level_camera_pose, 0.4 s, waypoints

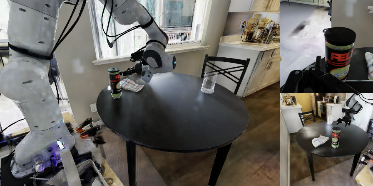R -104 288 847, -81 31 51, 53 -1 85, 87. Camera 503, -1 47 88, 100 1 0
R474572462419531551553499585087

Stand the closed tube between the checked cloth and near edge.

R474572461419531550553500585088
